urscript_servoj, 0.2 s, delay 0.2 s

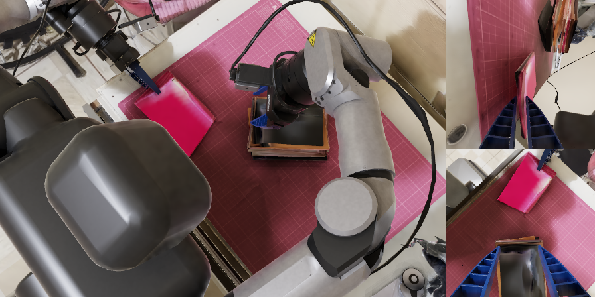R joints -109 -31 88 -63 47 -78 4, 359 64 164, -31 31 -90, 70 71 0, 56. L joints 11 69 -8 -87 -42 -74 -65, 242 271 35, 15 -89 -43, 7 -43 90, 12. Camera 52 -209 1248, 18 22 -96, 78 -63 0
servoj([-1.9035, -0.5474, 1.5412, -1.0916, 0.8123, -1.3661, 0.0703]) # right
rq_move(115) # right
servoj([0.1889, 1.2007, -0.1442, -1.5206, -0.7400, -1.2889, -1.1405]) # left
rq_move(224) # left

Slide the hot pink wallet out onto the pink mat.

servoj([-1.9056, -0.5501, 1.5486, -1.0947, 0.8002, -1.3608, 0.0672]) # right
servoj([0.1837, 1.1983, -0.1529, -1.5122, -0.7518, -1.2923, -1.1373]) # left
rq_move(255) # left
